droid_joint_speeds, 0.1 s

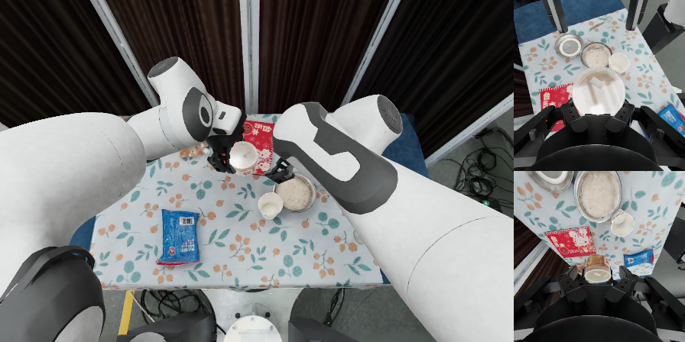R joints 16 -3 -2 -138 49 141 36, 501 -54 231, 14 52 -84, -97 26 0, 85. L joints -15 16 1 -120 -33 128 72, 530 43 164, -14 -40 -91, -95 31 0, 77. Camera 188 -23 878, 39 1 -92, 5 -100 1

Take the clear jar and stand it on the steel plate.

[0.02, 0.05, 0.02, 0.04, 0.07, 0.04, -0.02, 0.00, -0.03, -0.01, -0.02, 0.02, 0.00, 0.02, -0.11, 0.56]
